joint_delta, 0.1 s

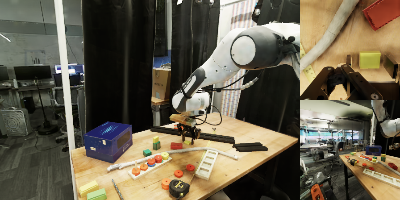R joints -13 32 -12 -105 9 137 60, 588 -262 16, -1 0 -100, 100 1 -1, 53. Camera 134 472 482, 70 -67 -25, -70 -72 -2

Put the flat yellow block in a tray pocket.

R499502502497502519496496
